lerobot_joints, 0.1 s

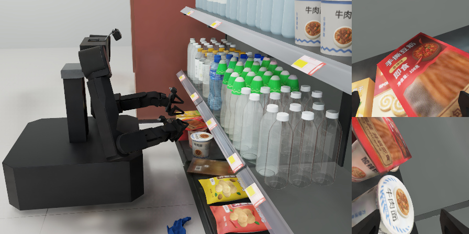R joints -13 25 52 -91 34 -4 4, 416 -12 183, 74 66 -14, 42 -29 86, 60. L joints -4 -11 -5 106 -6 -3 -32, 442 227 217, 93 0 -36, -12 -95 -30, 99. Camera 129 -1758 892, 13 93 -34, 99 -14 0
{"right_j1.pos": -13.2, "right_j2.pos": 24.8, "right_j3.pos": 51.6, "right_j4.pos": -91.0, "right_j5.pos": 33.6, "right_j6.pos": -3.9, "right_j7.pos": 3.6, "right_grip.pos": 60, "left_j1.pos": -3.9, "left_j2.pos": -11.2, "left_j3.pos": -4.5, "left_j4.pos": 105.7, "left_j5.pos": -6.2, "left_j6.pos": -3.1, "left_j7.pos": -32.2, "left_grip.pos": 99}

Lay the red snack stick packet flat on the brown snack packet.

{"right_j1.pos": -19.6, "right_j2.pos": 24.0, "right_j3.pos": 63.2, "right_j4.pos": -84.6, "right_j5.pos": 36.6, "right_j6.pos": -11.1, "right_j7.pos": 1.3, "right_grip.pos": 60, "left_j1.pos": -4.1, "left_j2.pos": -11.3, "left_j3.pos": -4.5, "left_j4.pos": 105.5, "left_j5.pos": -6.2, "left_j6.pos": -3.0, "left_j7.pos": -31.8, "left_grip.pos": 99}
